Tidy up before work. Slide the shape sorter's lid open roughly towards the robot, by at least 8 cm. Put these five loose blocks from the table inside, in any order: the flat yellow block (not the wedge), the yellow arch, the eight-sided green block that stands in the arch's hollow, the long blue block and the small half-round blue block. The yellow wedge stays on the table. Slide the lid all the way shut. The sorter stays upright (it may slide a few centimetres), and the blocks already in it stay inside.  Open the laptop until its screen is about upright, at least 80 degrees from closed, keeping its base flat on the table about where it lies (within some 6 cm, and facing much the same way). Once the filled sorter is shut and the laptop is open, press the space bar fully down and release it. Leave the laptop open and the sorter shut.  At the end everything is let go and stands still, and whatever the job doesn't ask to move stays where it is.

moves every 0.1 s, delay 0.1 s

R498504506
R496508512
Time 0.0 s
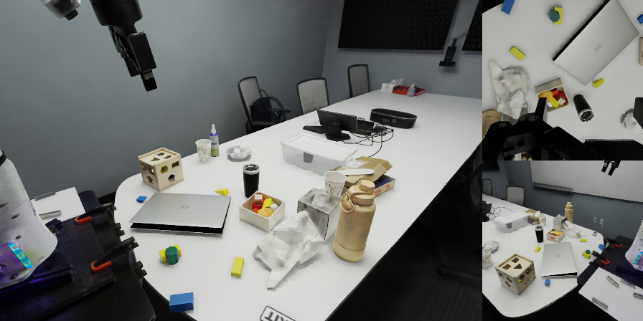C526 R449521384505596528440480578087e333462321

R492518528498499500493
R489526542498498500493
R485535557497498500488
R483542565497498500494
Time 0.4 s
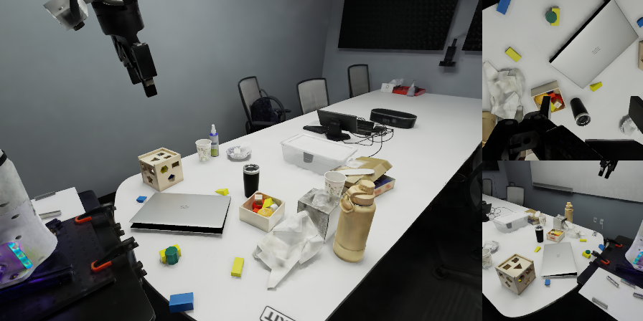C526 R446525391504596527438482577080e335461321

R482546569497498500488
R482547570497498501494
R482547571496498501488
R483547571496498501494
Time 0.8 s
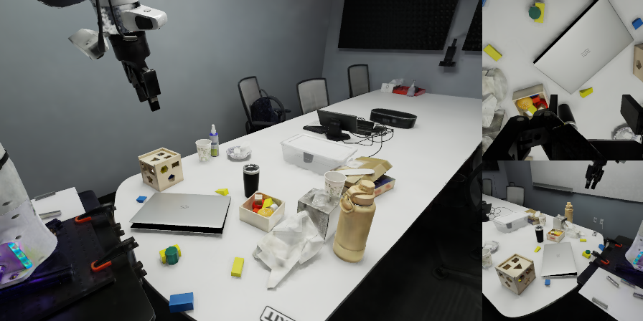C526 R440539411504597523435485575067e342456325

R483547572496498501487
R483548572496498502492
R483549573496498502487
R484548575496498502494
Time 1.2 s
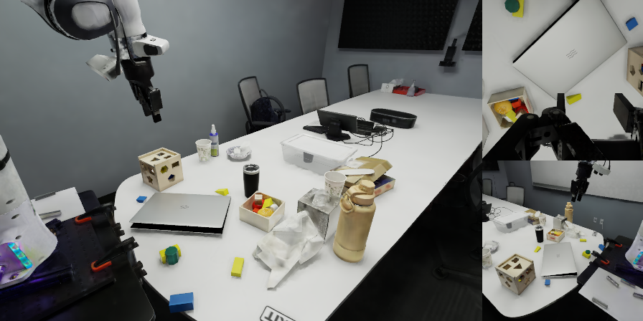C526 R433553431504598519432489573054e354449336

R486546577496498502489
R486547579496498503494
R486548581496498503487
R486549581496497503493
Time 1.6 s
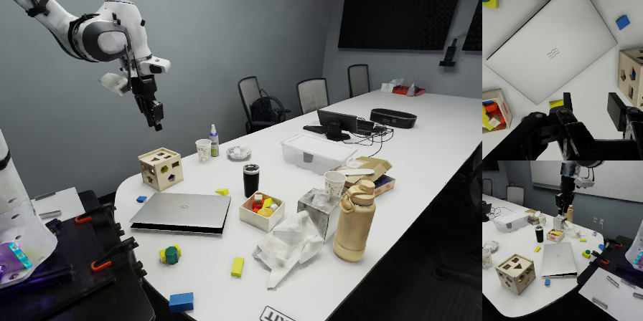C526 R426566450503599515430491571042e368445354

R487550581495497502487
R487550581495497501494
R487550582495498501488
R487551583496498501494
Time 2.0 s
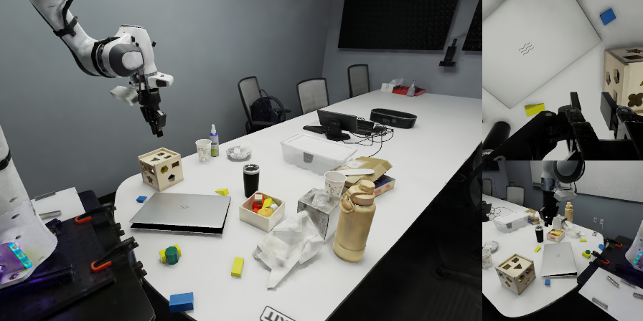C526 R420580471501599510427494568027e382448375

R487551583496498501489
R487552583496497500494
R487552582496497500487
R488552580495498500492
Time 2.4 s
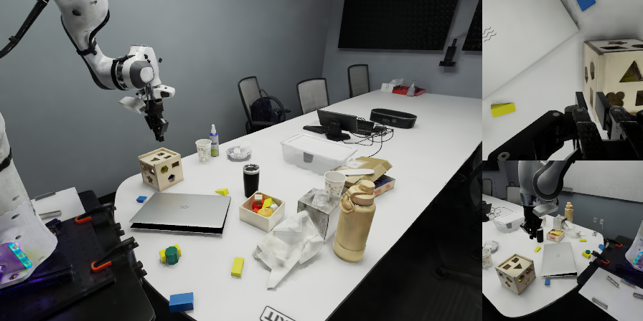C526 R413594493500600507425495566016e391459396

R490549576494498499488
R492546574494498499494
R496538562495498498493
R499530551496499498500
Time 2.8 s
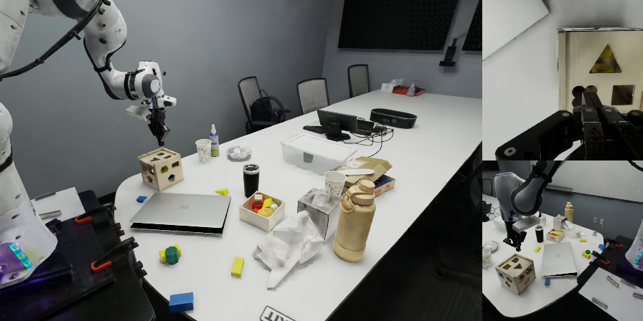C526 R407607512498600503422497563003e395474413

R503520536497500498500
R506511525498500498500
R507504516499501497500
R508500510499501497500
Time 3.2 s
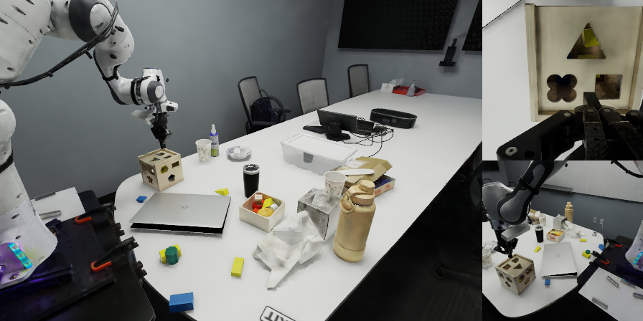C526 R405614522497600501422497562001e395484421

R507499506498501497499
R506498504498500497499
R505499503498500497499
R505499503
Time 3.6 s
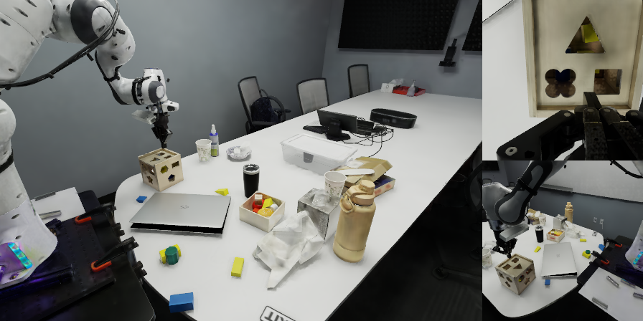C526 R406614523498600501422498562001e395486422

R504499503
R502500502
hold
hold
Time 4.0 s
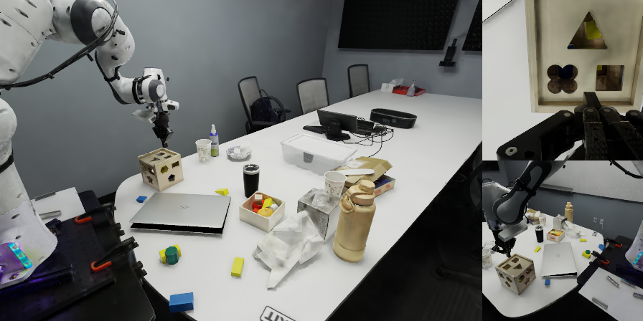C526 R407614524500600500422500562001e394486423

hold
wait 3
R499508500
R498518501
R497523502
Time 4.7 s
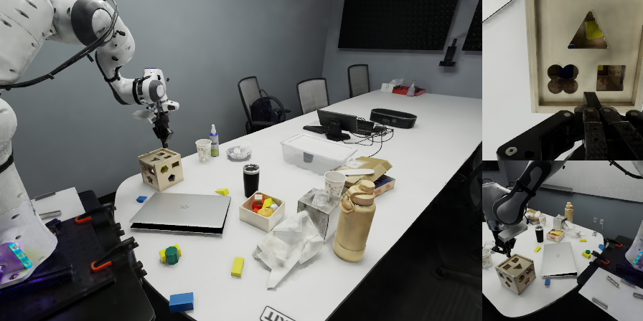C526 R407615524500600499422501562001e394487423

R498525504
R499521506
R500516507
R500512507
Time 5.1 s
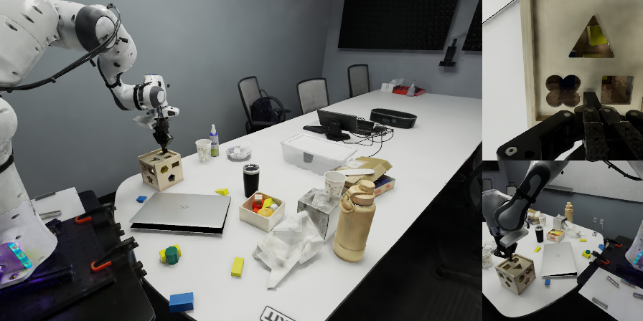C526 R406622523500600497422502562001e394491425

R500510506
R500510506
R501510505
R501508505
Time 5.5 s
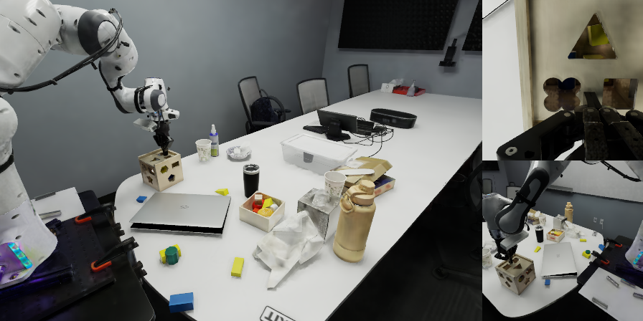C526 R406624523500600498422502562001e394493426

R500507504
R494507496
R488507489
R481507479
R474506469
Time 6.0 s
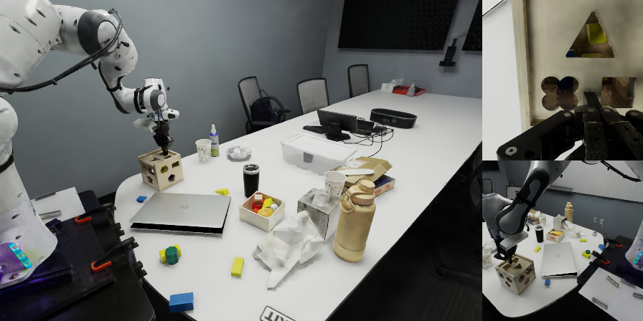C526 R406624524501600499422501562000e394492426

R469506460
R466506455
R466505453
R467505452
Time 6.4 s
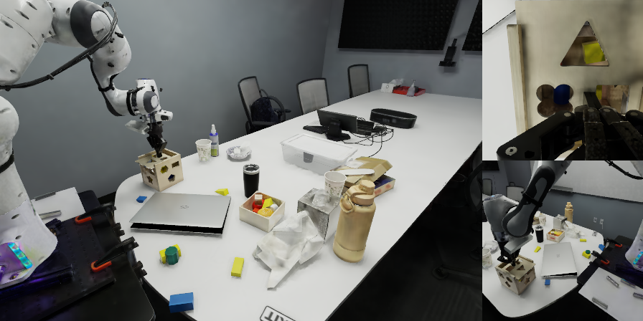C526 R399624518501600500422501562000e391487424

R468504451
R468504451
R471504455
R475504459
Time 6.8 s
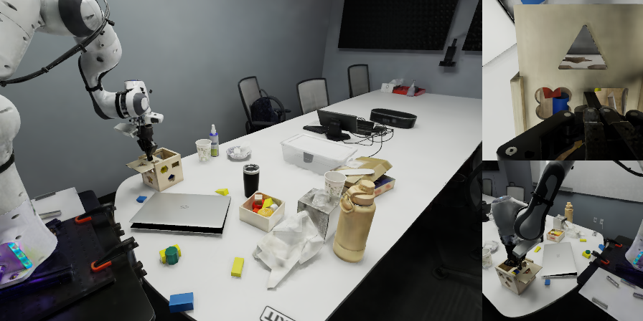C526 R391624508501600499422501562000e388481421

R482504468
R489504476
R493504482
R496504485
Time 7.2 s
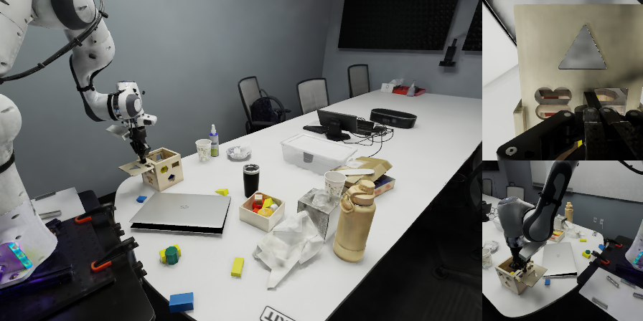C526 R387624503501600499422501562000e386478419

R497496486
R497488486
R497482487
R498477490
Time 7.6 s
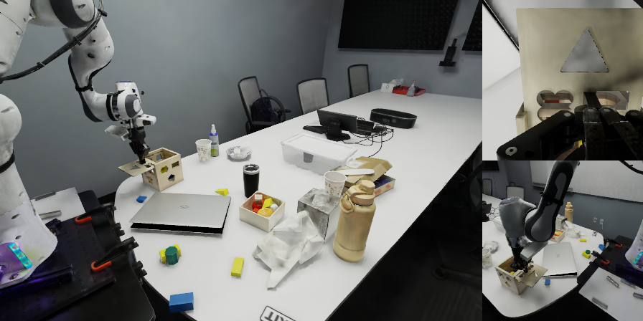C526 R386624501501600499422501562000e386477419

R498479493
R498483492
R497488492
R497491492
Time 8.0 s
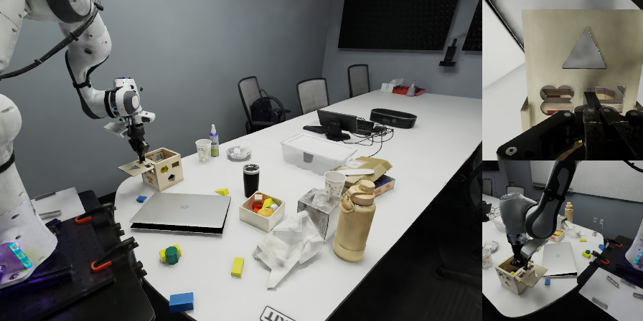C526 R387620501501600500422501562000e386474417

R497492492
R497492492
R497493494
R497494495
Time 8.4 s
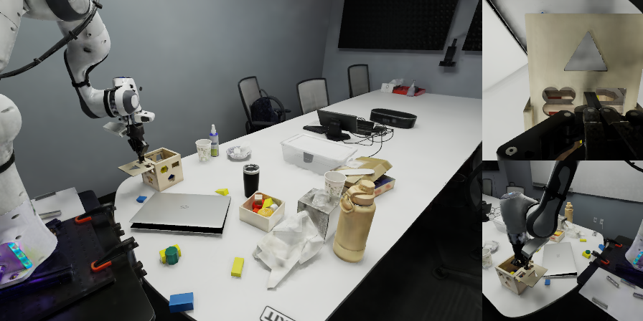C526 R386620500501600500421501562000e385473416

R498496497
hold
hold
R500502501
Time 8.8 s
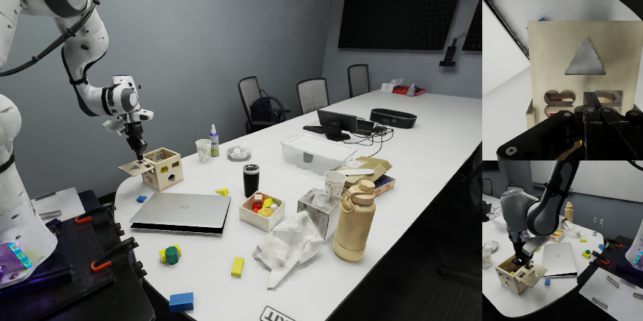C526 R386618499501600500422501563000e385472415

R500502502
R500502502
R500502502
R500502502
R500502502
R500502502
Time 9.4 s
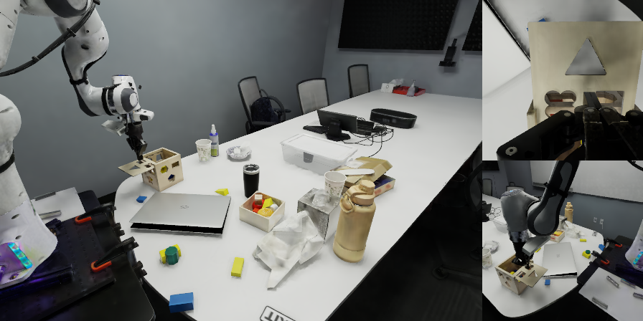C526 R386618499500600500422501563000e386472415

R500502502
R508502511
R515503520
R526503534
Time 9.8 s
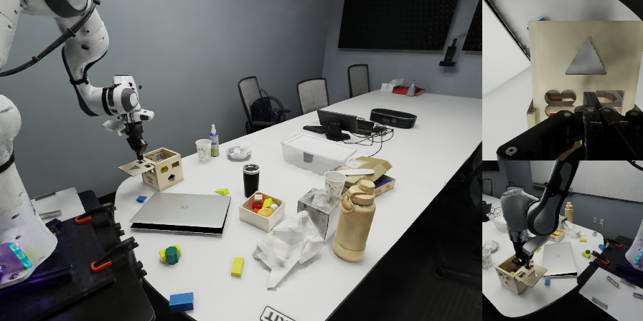C526 R386618499500600500422500562000e386472415

R535505545
R532514543
R525523536
R514531524
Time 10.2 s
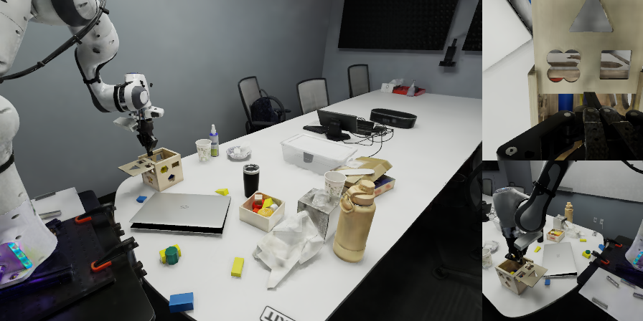C526 R395618509500600500422500562000e389477418

R506534516
R500526507
R496515501
R494506498
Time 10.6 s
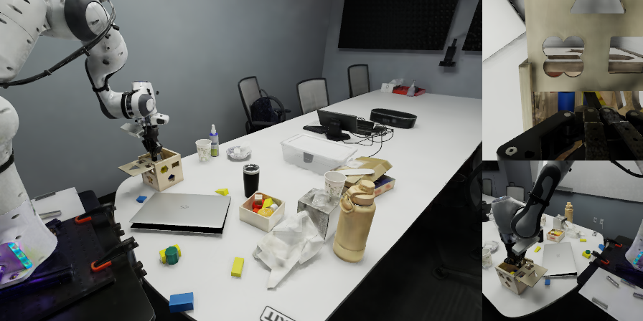C526 R396626511499600498422500563000e391484422

R492501495
R491499492
R491499488
R494497489
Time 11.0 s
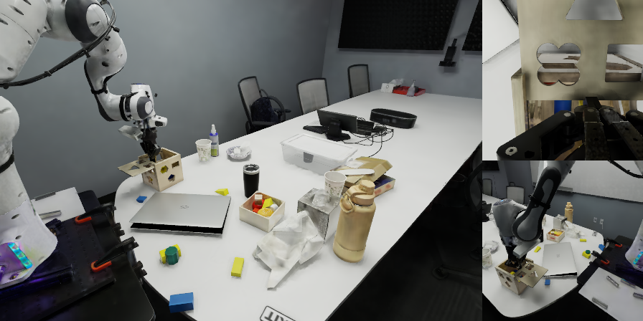C526 R394628510498600499421499562000e391485423

R497495491
R499494494
R500494496501501498499
R502485498
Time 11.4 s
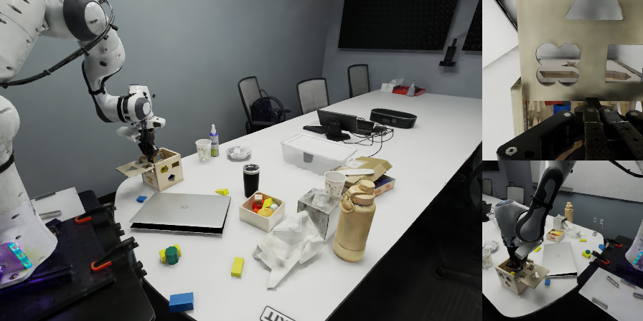C526 R393628508498600499421499561000e390483422

R503476501
R504471503
R505469503
R503478500
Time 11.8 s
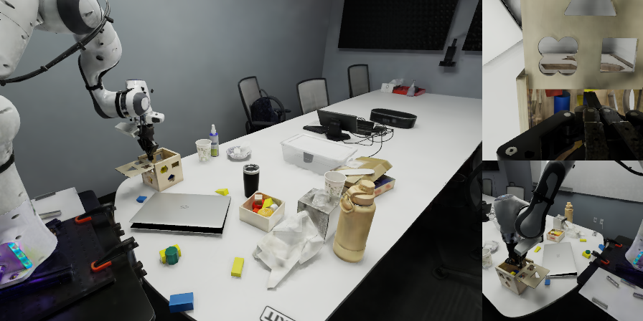C526 R393622509500600501421499562000e389480420

R501488499
R500497497
R499501497
R499502498
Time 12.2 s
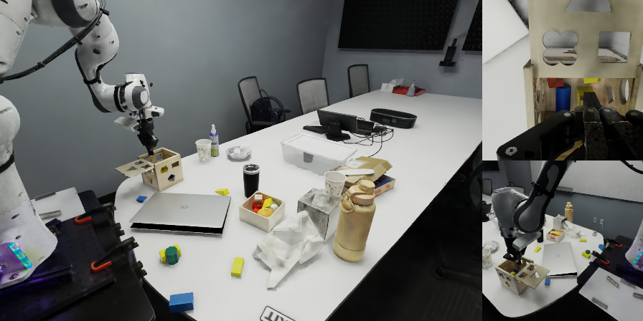C526 R394617509501600501421500562000e388477418

hold
hold
hold
R500500503
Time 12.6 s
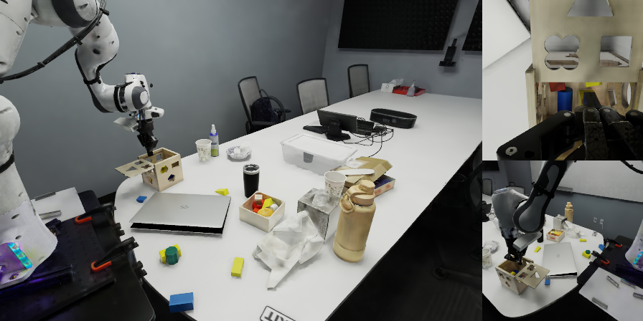C526 R394618508500600500422500562000e388477418

R500500504
R501500504
R501501503
R501502502
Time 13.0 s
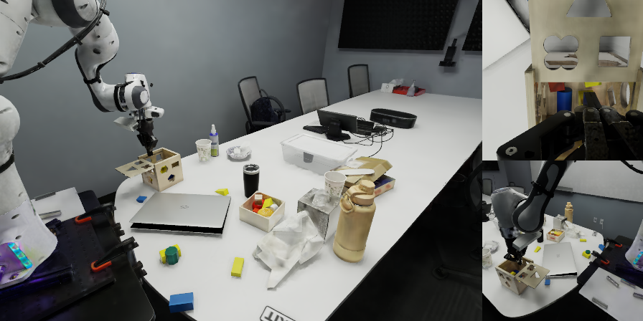C526 R394617508500600499422500562000e388477418

R501502502
R500503501
R499503501
R499503501
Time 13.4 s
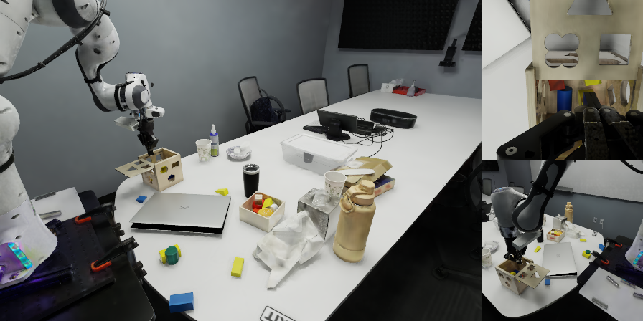C526 R394617509500600499421500562000e389477418

R500502501
hold
hold
hold
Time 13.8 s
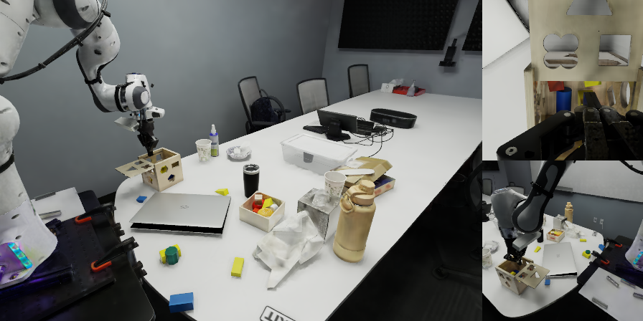C526 R394618509499600499421500562000e389477418

hold
R505496489501496500499
R510492478501492500499
R518487455501484500514
R525482434501478499500
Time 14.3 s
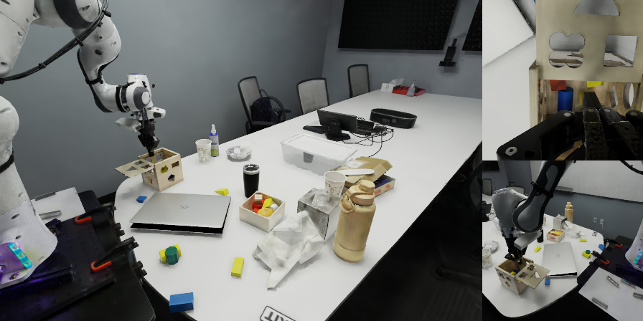C526 R396618507499600499418500558002e390476417

R530480416501472499511
R533480406502468498500
R533483400502466498511
R532486398502465498511
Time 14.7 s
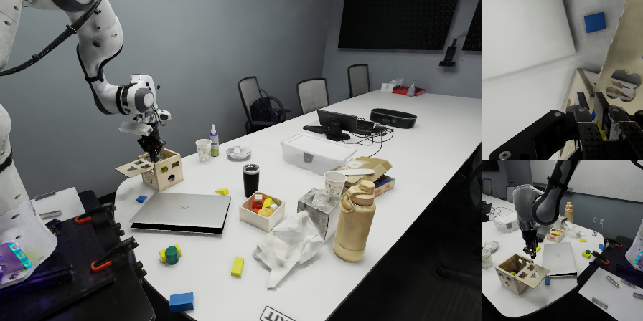C526 R406616488498600498406498534016e395468407

R530488398502465498520
R528489400502465498512
R528490402502465497521
R528492404503466497513
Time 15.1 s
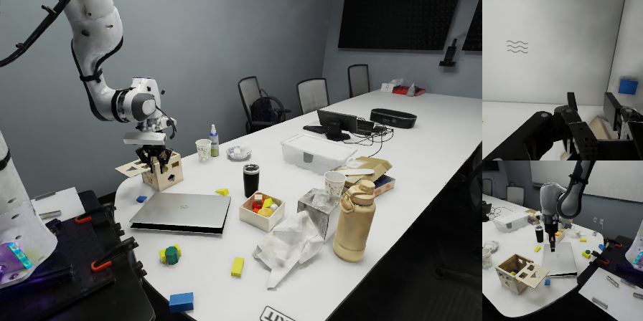C526 R417616460497600498400497500036e400460393

R527497406503469497517
R526503408503471498511
R525511412502476498510
R524517416502479498505
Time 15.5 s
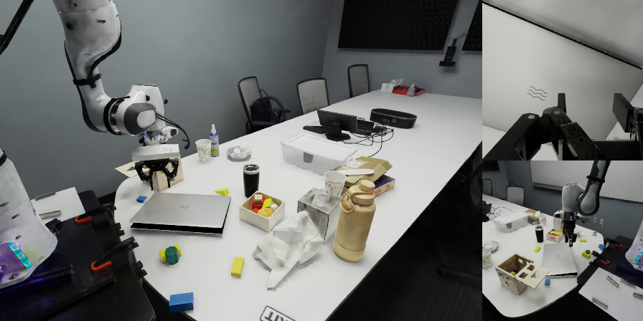C526 R428617433498600498405497469054e403456382

R521524423502484498500
R518530430503487499500
R514534439503490500500
R512536445502491501500
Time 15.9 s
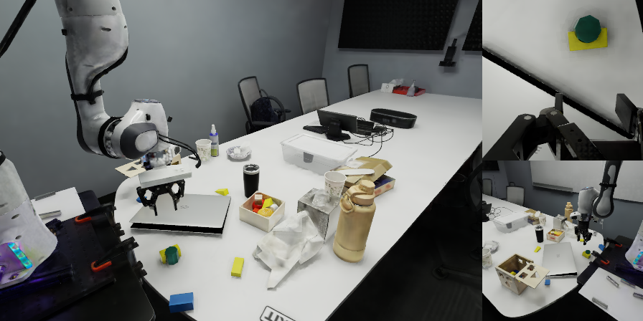C526 R438624408500600498411499455058e411458378

R507529460502493501500
R505523474502494500500
R503513490503496499500
R500506499503497499500
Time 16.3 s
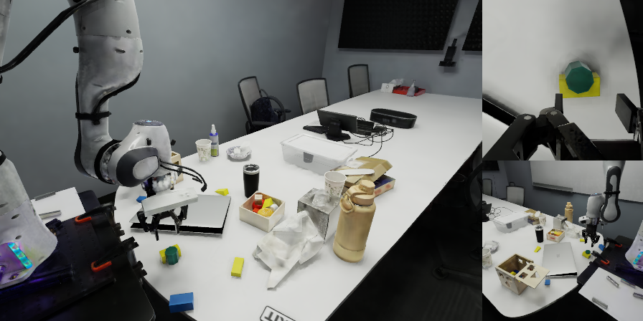C526 R442633394499600498413498450058e420465379

R497501504503498499500
R496498506502498499500
R496497505502498499500
R496497505502498499500
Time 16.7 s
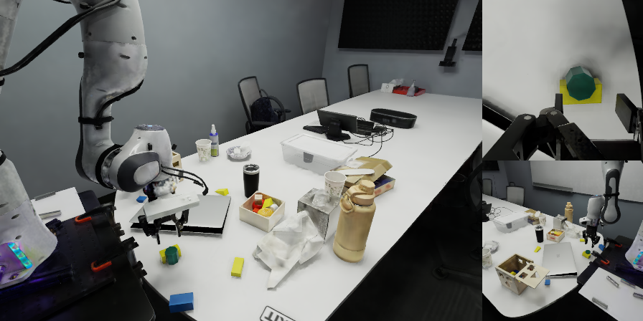C526 R443635393499600498414498449058e421467381

R496497503
R495498501
R495499500
R495499500
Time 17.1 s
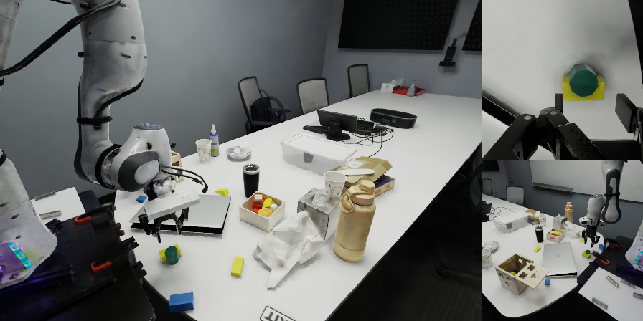C526 R443634394500600499415500447058e421467382

R497499500
hold
hold
hold
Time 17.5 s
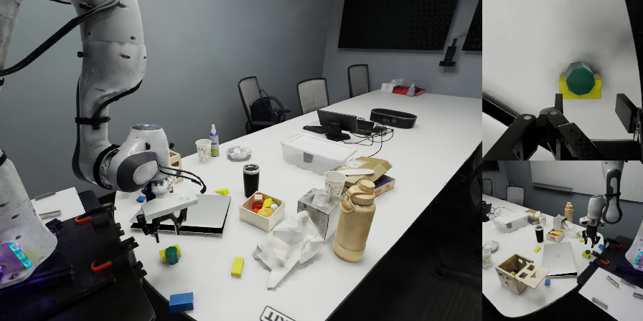C526 R442634394500600500415500448058e421467382

hold
R502507499500501500500
R503516499500502500500
R504527498
R505537498500502500500
R506539499
R507537500
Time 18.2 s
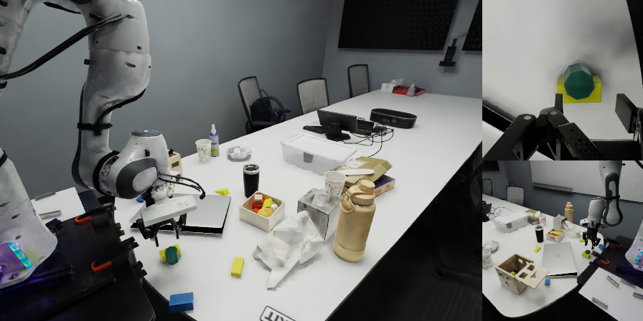C526 R441638393500600501414500449058e424471385

R507532501
R508527501
R508519501
R508513501
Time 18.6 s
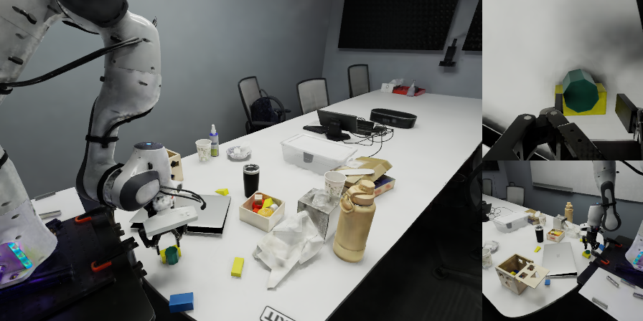C526 R441646393499600501414499450058e428479391

R508508501
R508506501
R507505501
R505505501
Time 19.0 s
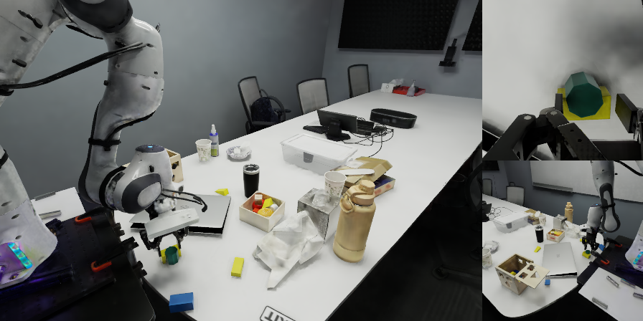C526 R442648393499600501413500450058e429481392

R503504500
R501503500
hold
hold
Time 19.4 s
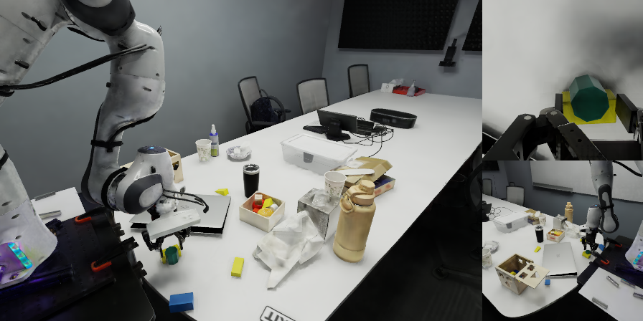C526 R443649394500600500413500451058e429483393

hold
hold
hold
R500487500
